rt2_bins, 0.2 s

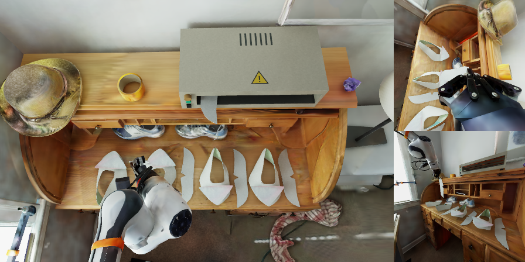R 500 120 540, 47 62 -63, 73 13 67, 3. Camera 335 -145 1435, 34 8 -94, 16 -99 -2

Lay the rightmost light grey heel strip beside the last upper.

0 132 142 121 128 130 128 255
